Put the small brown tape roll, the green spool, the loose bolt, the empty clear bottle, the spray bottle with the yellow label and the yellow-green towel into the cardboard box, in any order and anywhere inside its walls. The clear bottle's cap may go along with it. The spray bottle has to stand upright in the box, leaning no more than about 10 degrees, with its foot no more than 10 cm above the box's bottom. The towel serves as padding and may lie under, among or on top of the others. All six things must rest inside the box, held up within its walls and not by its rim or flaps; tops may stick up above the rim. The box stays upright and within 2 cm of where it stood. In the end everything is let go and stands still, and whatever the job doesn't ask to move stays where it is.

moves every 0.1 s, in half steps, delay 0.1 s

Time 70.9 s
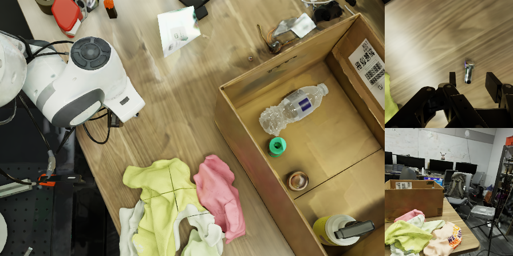C575 R456758329500600500506500600040e409600285

R501508506
R497506504
hold
hold
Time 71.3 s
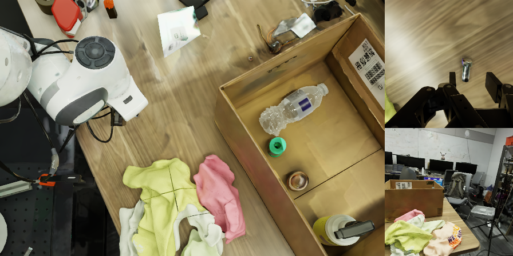C575 R457759330500600500506500600040e410601286

R498496498
R498496498
R498496498
R498496498
R498496498
R498496498
R498496498
R498512498498502500500
R498530498498504500500
R498550498
R500570500
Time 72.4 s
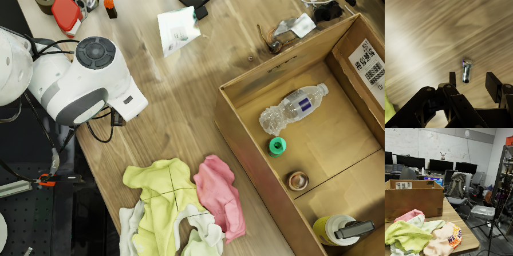C575 R457760330499600500507500600040e410602287

R503568505
R505562509
R506548511
R508536511
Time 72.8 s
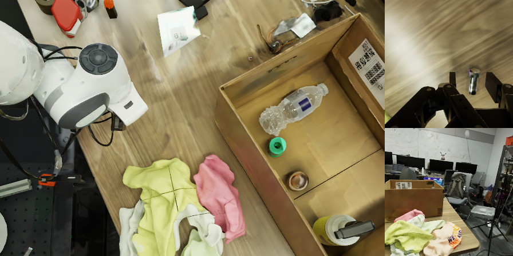C575 R456767329498600498507502600040e413605291

R511524510
R509516510
R509512510
R507510507
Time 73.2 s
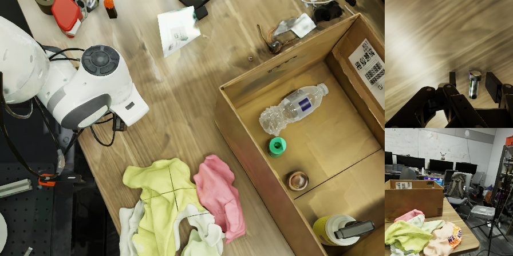C575 R456770329498600498507502600040e415608293

R505510507
R505510507
R503510505
R503508505
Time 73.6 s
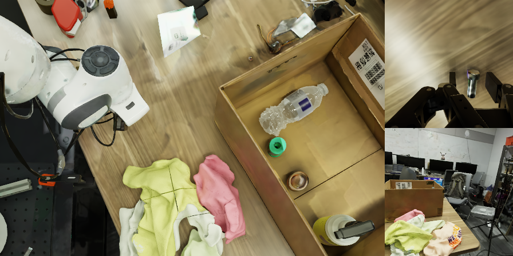C575 R457771330499600499507501600040e415608293

R502506502
hold
hold
hold
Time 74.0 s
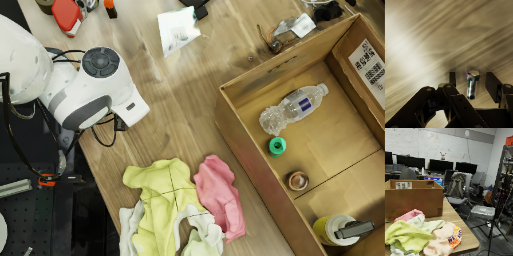C575 R457772330500600499508501600040e416609293

hold
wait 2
R500498500500500500491
R502498502500500500491
R502498502500500500462
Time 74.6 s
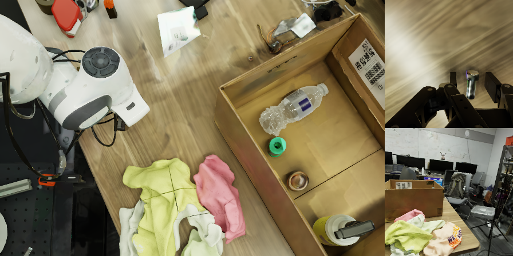C575 R457772330500600499508501600038e416609294

R502498502500500500469
R500498500500500500471
R500498500500500500481
R498500500500500500483
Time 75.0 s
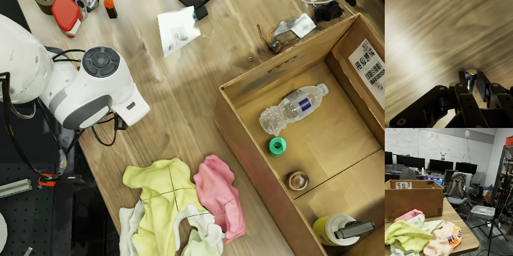C575 R457772331500600500508500600016e416609293

R498500500500500500483
R498500500500500500483
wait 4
R500470500
R500442500
R498392498
R495348493
R490314486
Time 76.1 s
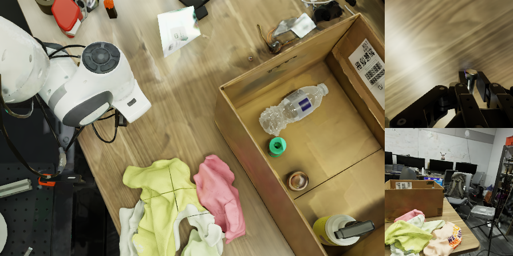C575 R459766333500600501509499600016e413605290

R485294481
R496292473
R512298465
R546318455
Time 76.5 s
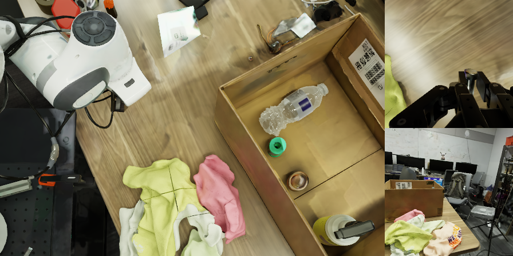C575 R461742334500600501509499600016e402593278

R573336449
R606360446
R630378446496496501490
R647396445494494501490
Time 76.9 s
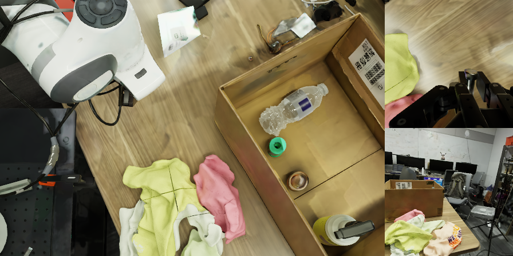C575 R472714328501600503511497599016e394587262

R655408446494494501490
R662424449493500503490
R669438455491506503490
R675460458491522503490
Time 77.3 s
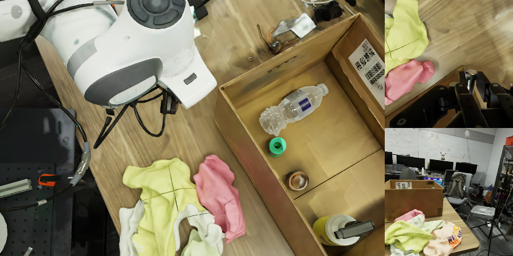C575 R492700321502600502511497599016e396587261

R681474461491536503490
R685490461493546503490
R691500462491552503490
R693506462491554503490
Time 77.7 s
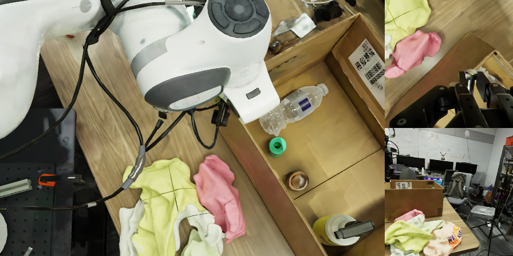C575 R520692311504600500531498595016e410594269

R694508465492554501490
R692526466492558501490
R690540468492562499490
R662586478492548501490
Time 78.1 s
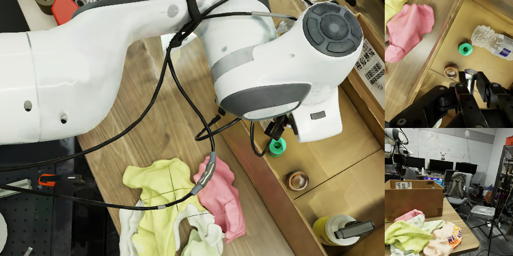C575 R546694304504600498558500582016e428608276

R638622488492530499490
R594652505494514499490
R558672516496504501490
R535678520
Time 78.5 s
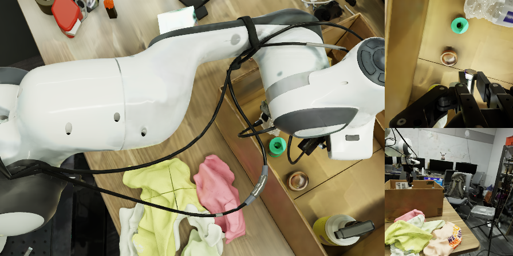C575 R563712299503600495571502571016e444630278

R529676519
R526670514
R524666512
R525644510
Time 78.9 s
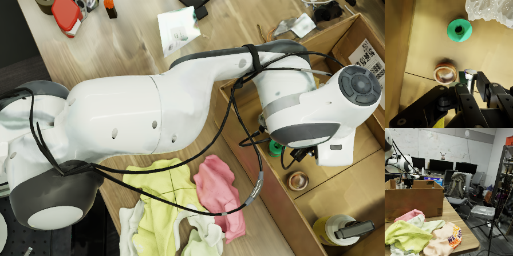C575 R565740300501600493571504571016e450645280

R525626510
R522590512
R520564513
R518544513
